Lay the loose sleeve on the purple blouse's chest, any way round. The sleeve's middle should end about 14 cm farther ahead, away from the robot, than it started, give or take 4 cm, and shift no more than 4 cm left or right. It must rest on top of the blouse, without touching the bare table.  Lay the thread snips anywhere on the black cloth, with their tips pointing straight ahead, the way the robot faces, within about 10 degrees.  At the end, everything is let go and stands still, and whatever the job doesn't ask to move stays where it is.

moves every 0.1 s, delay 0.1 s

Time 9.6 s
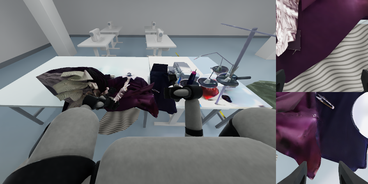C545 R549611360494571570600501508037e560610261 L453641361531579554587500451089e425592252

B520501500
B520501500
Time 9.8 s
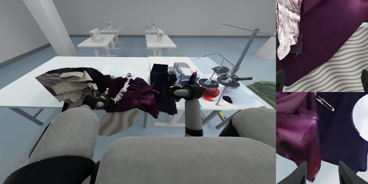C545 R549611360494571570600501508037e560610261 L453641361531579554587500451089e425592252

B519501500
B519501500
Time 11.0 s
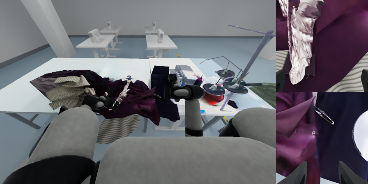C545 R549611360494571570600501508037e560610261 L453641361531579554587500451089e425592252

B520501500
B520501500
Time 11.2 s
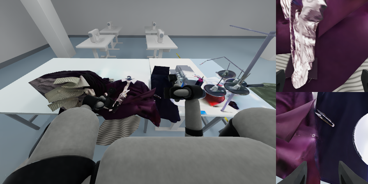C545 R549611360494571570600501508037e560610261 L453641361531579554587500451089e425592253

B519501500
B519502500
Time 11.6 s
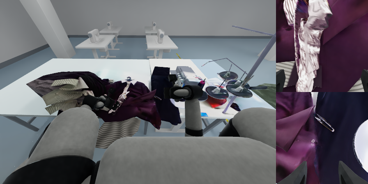C545 R549611360494571570600501508037e560610261 L453641361531579554587500451089e425592253

B519502500
B519501500
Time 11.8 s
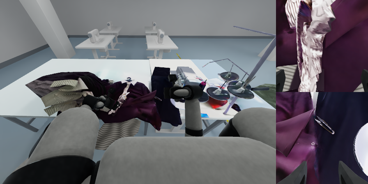C545 R549611360494571570600501508037e560610261 L453641361531579554587500451089e425592252

B519501500
B519501500
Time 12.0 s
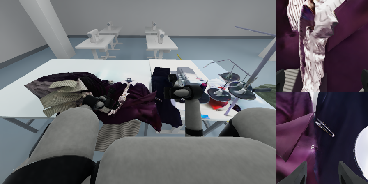C545 R549611360494571570600501508037e560610261 L453641361531579554587500451089e425592252

B514501500
B509501500
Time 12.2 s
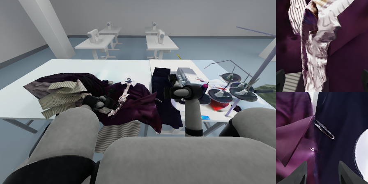C545 R549611360494571570600501508037e560610261 L453641361531579554587500451089e425592252

B505501500
hold
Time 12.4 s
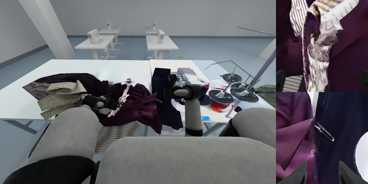C545 R549611360494571570600501508037e560610261 L453641361531579554587500451089e425592252

hold
hold
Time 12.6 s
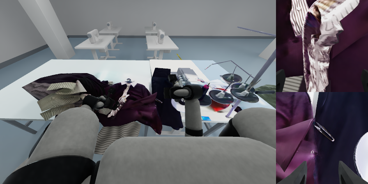C545 R549611360494571570600501508037e560610261 L453641361531579554587500451089e425592252

L499512501498500502500
L498525503496500504500
L498534503495499505500
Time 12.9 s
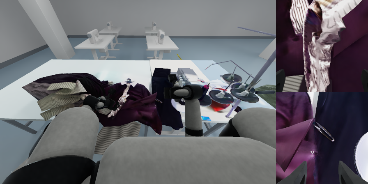C545 R549611360494571570600501508037e560610261 L453645360529580552587500451089e426592253

L497529506496499506500
L497522508498500505500
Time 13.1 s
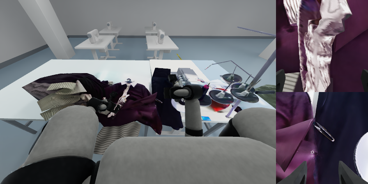C545 R549611360494571570600501508037e560610261 L452653360526584548588501452089e427592256

L498510506
L498508504499500502500
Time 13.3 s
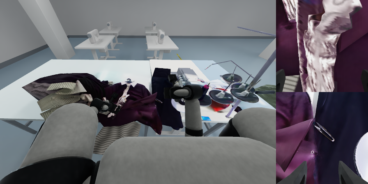C545 R549611360494571570600501508037e560610261 L452657361524585547588502452089e428593258

L499511503498500503500
L500512503
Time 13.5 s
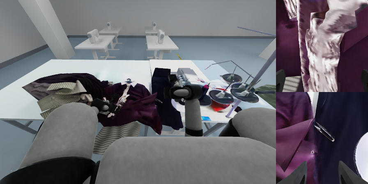C545 R549611360494571570600501508037e560610261 L451660361522586546588503452089e429593259

L500508503499500502500
L499506503
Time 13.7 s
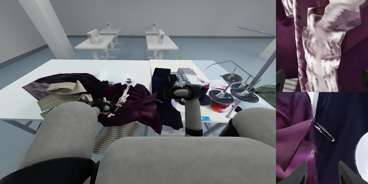C545 R549611360494571570600501508037e560610261 L452662361522587545588503452089e430593260

L500505503
L499506502500500502500
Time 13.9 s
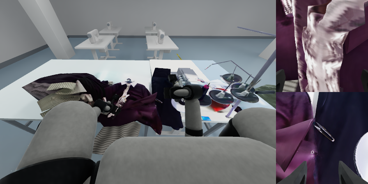C545 R549611360494571570600501508037e560610261 L451664362521587544588504452089e430593261

L499506502
L500505502499500502500
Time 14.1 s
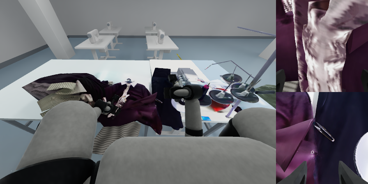C545 R549611360494571570600501508037e560610261 L451665362520588544588505452089e431594262

L500502502
L501499502
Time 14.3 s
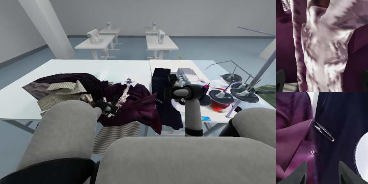C545 R549611360494571570600501508037e560610261 L451666362519588544588505452089e431594262

hold
hold
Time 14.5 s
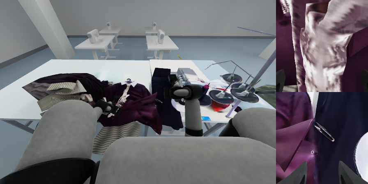C545 R549611360494571570600501508037e560610261 L451666363519588544587505452089e432594263

hold
L499500500500500500460
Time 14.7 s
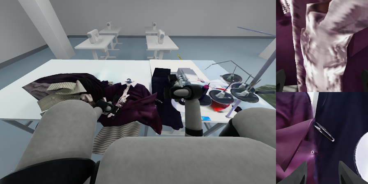C545 R549611360494571570600501508037e560610261 L451666363519588544587505452089e432594263

L499500500500500500460
L499499500500500500460
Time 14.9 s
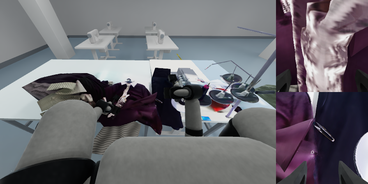C545 R549611360494571570600501508037e560610261 L451667363519588544587505452065e432594263

L500499500500500500460
L500499500500500500460
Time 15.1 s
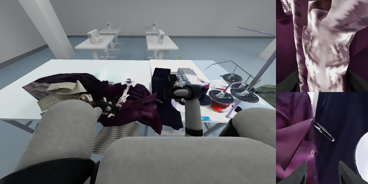C545 R549611360494571570600501508037e560610261 L451667363518588544588505452054e432594263

L500499500500500500460
L501499500500500500460
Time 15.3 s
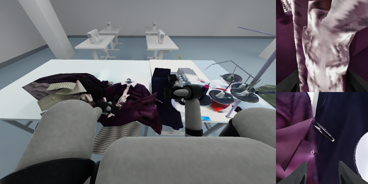C545 R549611360494571570600501508037e560610261 L451667363518588544588505452054e432594263

L503483503
L505468506500498500490
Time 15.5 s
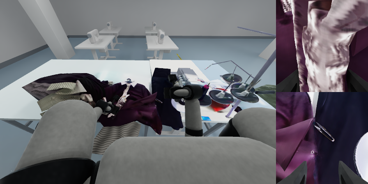C545 R549611360494571570600501508037e560610261 L451667363518588544588506452054e432594263

L508469511501491500490
L506479514503485500490
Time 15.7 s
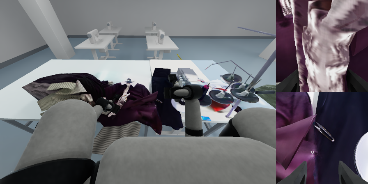C545 R549611360494571570600501508037e560610261 L452661363516589543589506455054e432594264

L514491511502483498490
L518495510501482496490
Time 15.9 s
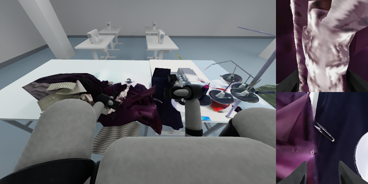C545 R549611360494571570600501508037e560610261 L451657367510588547592509463054e435595265

L517499511501481496490
L515500513501481497490
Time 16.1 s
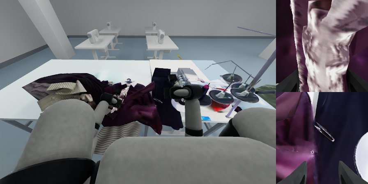C545 R549611360494571570600501508037e560610261 L455655370504587550597508478054e444601267

L515502512501482498490
L513502511501483498490
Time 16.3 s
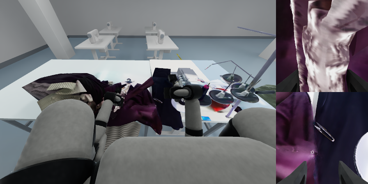C545 R549611360494571570600501508037e560610261 L458655373499586551599507491054e453604270

L509501506500489498490
L507504504500493499490e530503505
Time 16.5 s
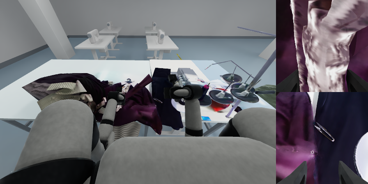C545 R549611360494571570600501508037e560610261 L460655375495586551600506500054e460605272

L502506504500494500490e528502504
L508509502500495498490
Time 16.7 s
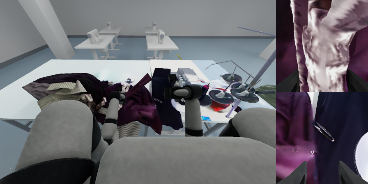C545 R549611360494571570600501508037e560610261 L460656376490585551600508506054e466606273

L508507502500496498490
L503505503500495499490
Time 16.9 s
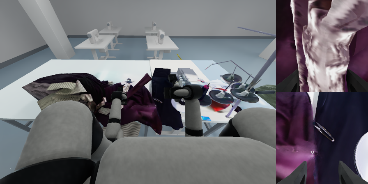C545 R549611360494571570600501508037e560610261 L462658377491586551599505509054e470606274

L501505504500495500490
L503505504501495500490e522498504
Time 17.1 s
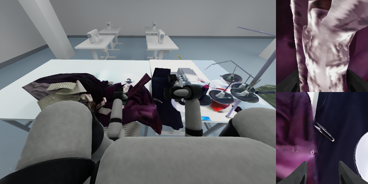C545 R549611360494571570600501508037e560610261 L463659377490586550599505512054e473606275

L502502502501497500490e518499502
L504500501
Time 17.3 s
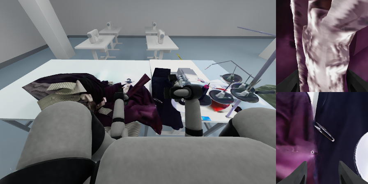C545 R549611360494571570600501508037e560610261 L462660377486586550599507515054e476605275

hold
hold
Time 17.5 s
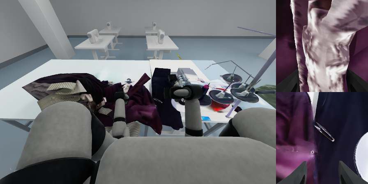C545 R549611360494571570600501508037e560610261 L463660378486586550599506516054e477605276

hold
L501502501
L500505501
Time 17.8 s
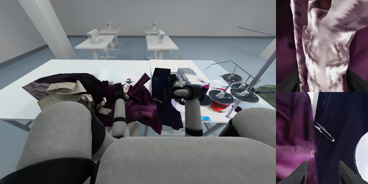C545 R549611360494571570600501508037e560610261 L463660378487585550599506516054e477605276

L500506500
L500507499
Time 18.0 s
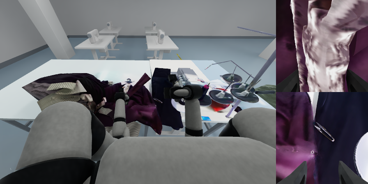C545 R549611360494571570600501508037e560610261 L463661378487585550599506515054e477605276

L499507499e509499500
L500508499e511498501
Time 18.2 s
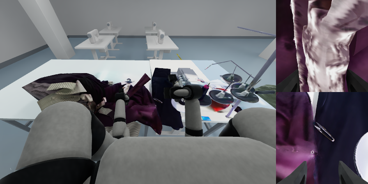C545 R549611360494571570600501508037e560610261 L463662378487585551599506515054e478605276

L502508499
L502509499
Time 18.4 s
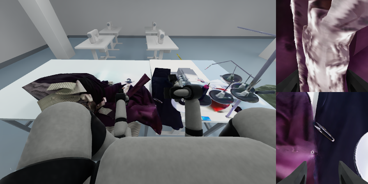C545 R549611360494571570600501508037e560610261 L462663378487585551599506516054e479605276

L499509498
L500500500500500500490
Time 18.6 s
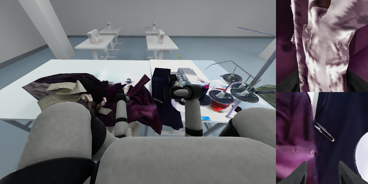C545 R549611360494571570600501508037e560610261 L463664379487585551599506515054e480605276

L500500500
hold
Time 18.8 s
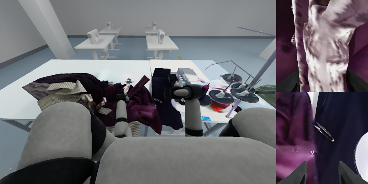C545 R549611360494571570600501508037e560610261 L463665379487585552599506515053e480605276

hold
L500501498500500500538
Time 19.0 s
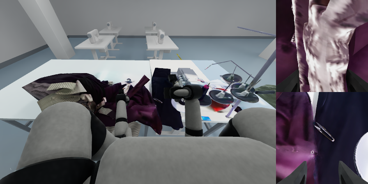C545 R549611360494571570600501508037e560610261 L463665379487585552599506515053e480605276

L500501498500500500538
L500500499500500500533
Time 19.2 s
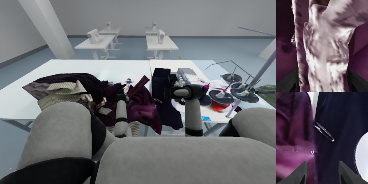C545 R549611360494571570600501508037e560610261 L463665379487585552599506515067e480605276

L500499500500500500512
L500485496501502499500
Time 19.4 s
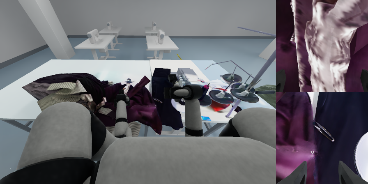C545 R549611360494571570600501508037e560610261 L463665379487585552599506515088e480605276

L499472491502503499500
L497461485502504499500e492508480
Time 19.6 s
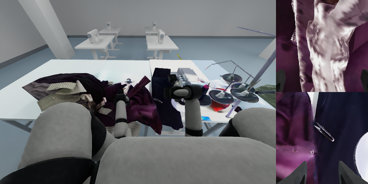C545 R549611360494571570600501508037e560610261 L463664378488585552599504515089e480606275

L498458483502505498500
L497458481502506499500
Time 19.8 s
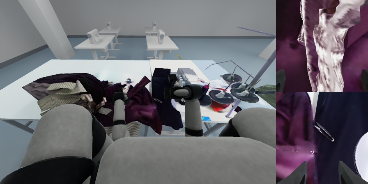C545 R549611360494571570600501508037e560610261 L463656376491584554599503512089e478607271

L497458481502506499500
L499457481502506498500
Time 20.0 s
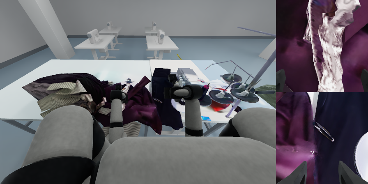C545 R549611360494571570600501508037e560610261 L462647373493583556600502509089e475609268

L500456482503506498500
L500474489502504499500
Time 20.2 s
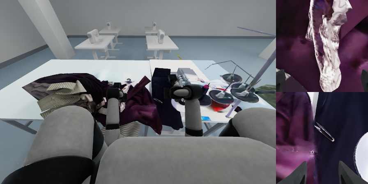C545 R549611360494571570600501508037e560610261 L461638369496582558600501505089e471609266

L501493495
L503504497
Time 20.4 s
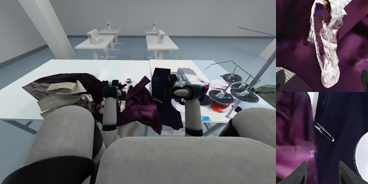C545 R549611360494571570600501508037e560610261 L460630367498580561600500503089e468609265

L502503497
L502502497
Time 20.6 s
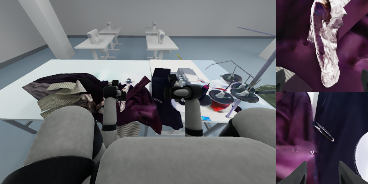C545 R549611360494571570600501508037e560610261 L460630367498580560600500503089e468609264

L501501498
hold
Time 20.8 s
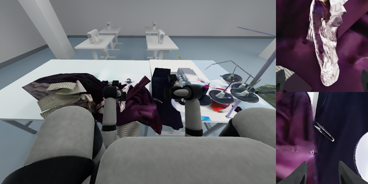C545 R549611360494571570600501508037e560610261 L461631367499580560600500502089e468610264

hold
B505504500
B509506500
B513509500
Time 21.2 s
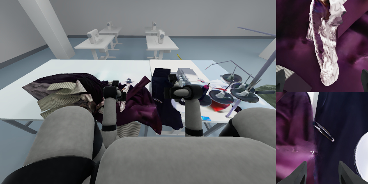C545 R549611360494571570600501508037e560610261 L461631367499580560600500502089e468610264

B515511500
B516511500
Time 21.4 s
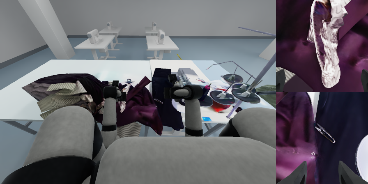C545 R549611360494571570600501508037e560610261 L461631367499580559600500502089e468610264

B516511500
B516511500
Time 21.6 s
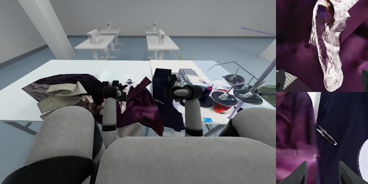C545 R549611360494571570600501508037e560610261 L461631367499580559600500502089e468610264

B516511500
B516511500
